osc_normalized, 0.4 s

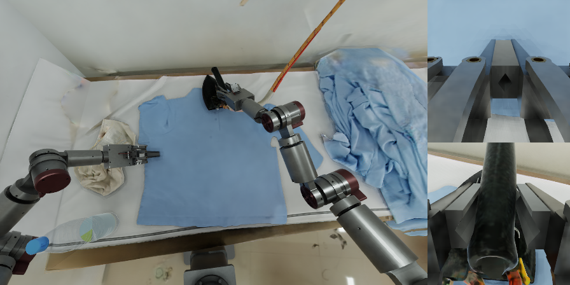R 721 -123 111, 77 25 -58, 30 -95 -1, 28. L 457 198 22, 17 -63 -76, -98 -5 -17, 0. Camera 268 -8 760, 29 -7 -95, -9 -99 5

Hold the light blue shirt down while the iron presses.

[-0.077, 0.187, 0.143, 0.005, 0.013, 0.083, 1.00, 0.000, 0.000, 0.000, 0.000, 0.000, 0.000, 1.00]
